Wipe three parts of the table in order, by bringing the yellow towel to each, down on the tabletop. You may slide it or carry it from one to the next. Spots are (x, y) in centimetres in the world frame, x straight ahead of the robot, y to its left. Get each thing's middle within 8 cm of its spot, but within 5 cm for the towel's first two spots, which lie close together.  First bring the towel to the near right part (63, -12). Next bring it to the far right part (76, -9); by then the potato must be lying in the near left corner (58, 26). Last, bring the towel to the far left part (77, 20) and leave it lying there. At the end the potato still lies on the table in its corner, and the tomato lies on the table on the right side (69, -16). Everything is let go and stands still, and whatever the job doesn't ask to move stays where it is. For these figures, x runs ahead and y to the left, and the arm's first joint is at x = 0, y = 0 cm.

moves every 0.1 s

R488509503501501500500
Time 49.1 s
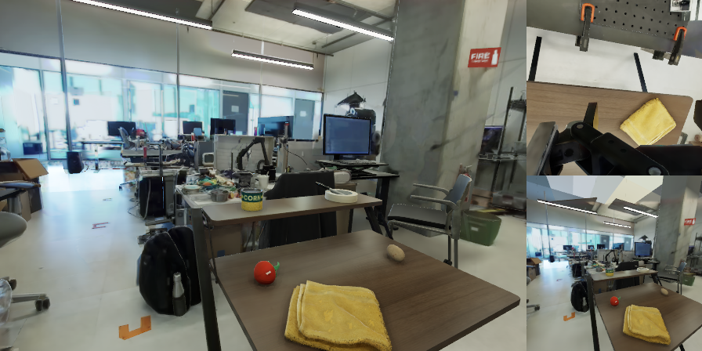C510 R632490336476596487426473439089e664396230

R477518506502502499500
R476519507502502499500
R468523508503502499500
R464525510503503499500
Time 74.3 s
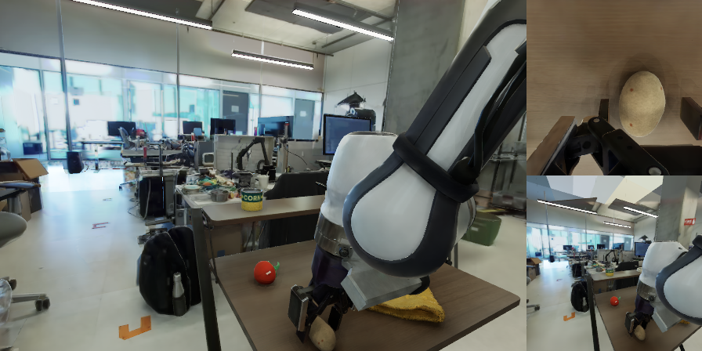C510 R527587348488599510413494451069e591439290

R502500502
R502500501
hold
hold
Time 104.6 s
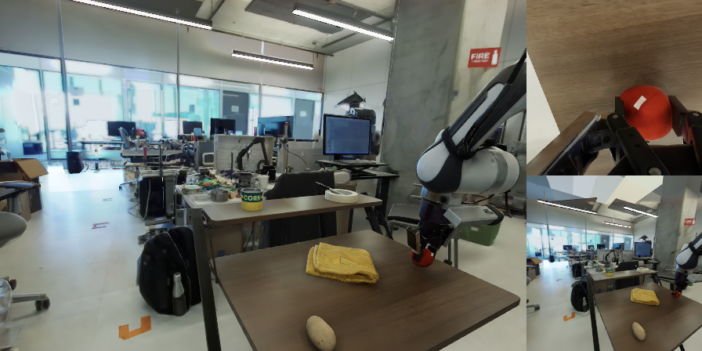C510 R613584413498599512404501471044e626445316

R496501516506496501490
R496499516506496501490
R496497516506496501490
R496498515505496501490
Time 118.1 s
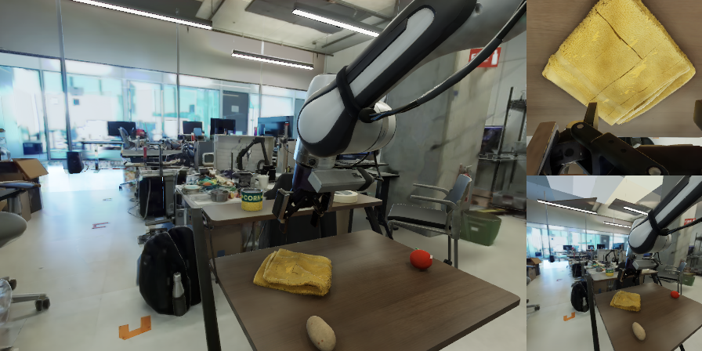C510 R524558395490598519412500452089e595445297

R525463471
R519473478
R514482484
R511488488
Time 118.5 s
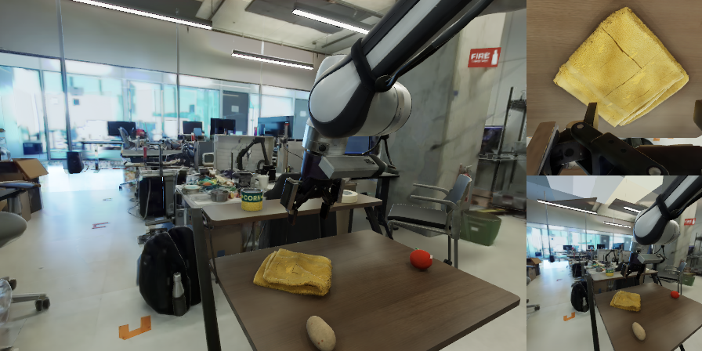C510 R527553390491598517412500452089e597436294

R508490491
R507490493
R506490493
R507495493
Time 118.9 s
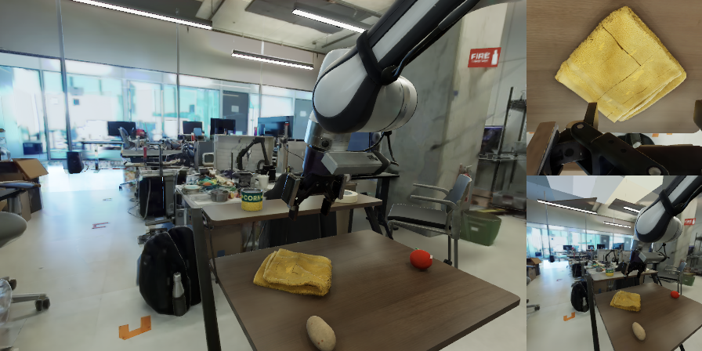C510 R528550390489598519412500452089e598434293

R507500493
R506504495
R503506498
R500505500
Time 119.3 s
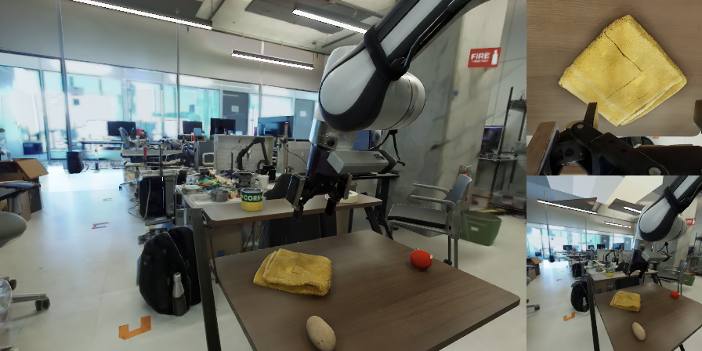C510 R530550388490598518412500452089e599432292

R498503502
R497501503
R497501503
R498501503
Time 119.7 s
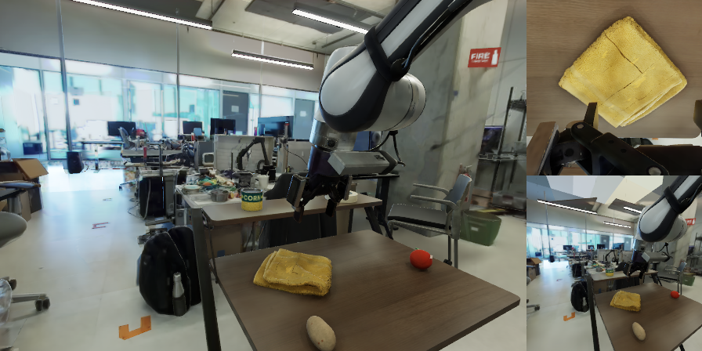C510 R530550388490598518413500451089e599432292

R498501503
R498501503
R498501503
R498501503
R498502502
R499502502
R499503501
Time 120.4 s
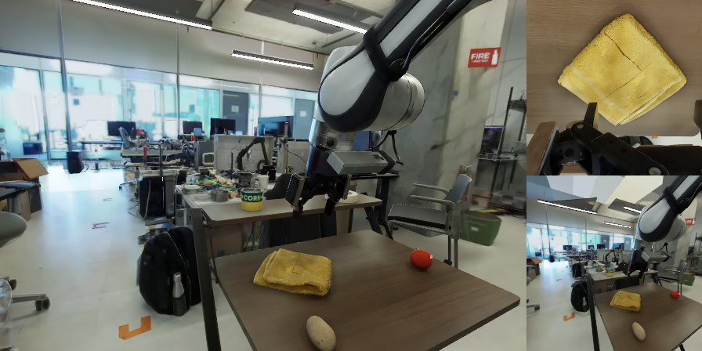C510 R529550388490598519413500451089e598432292

R500502501
hold
hold
hold
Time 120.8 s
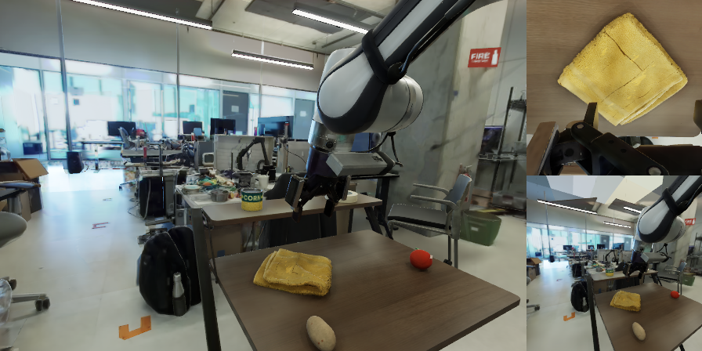C510 R529550389490598519413500451089e598433292

hold
hold
hold
hold
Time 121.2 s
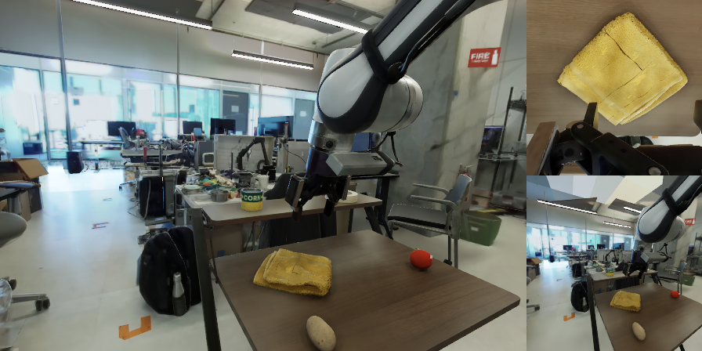C510 R529550389490598519413500451089e598433292

hold
hold
hold
hold
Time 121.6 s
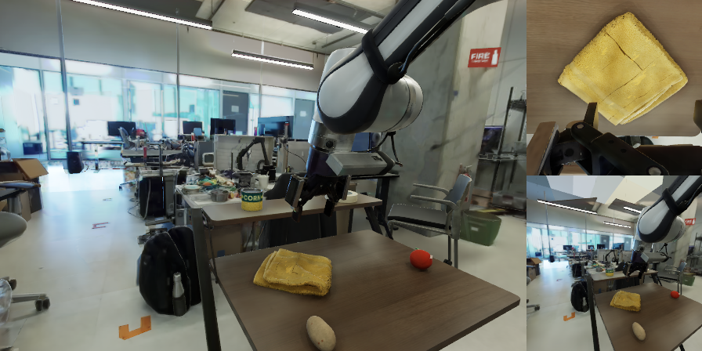C510 R529550389490598519413500451089e598433292

hold
hold
hold
hold
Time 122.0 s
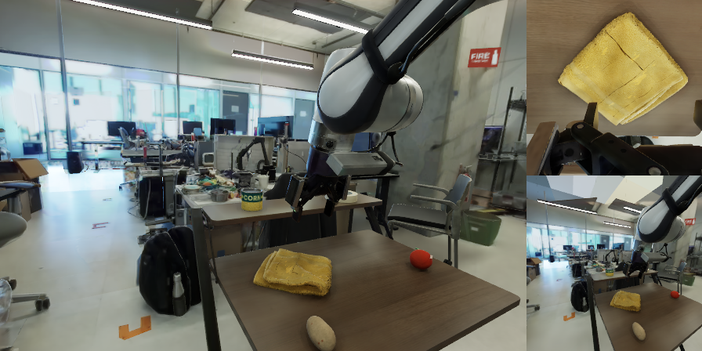C510 R529550389490598519413500451089e598433292

done
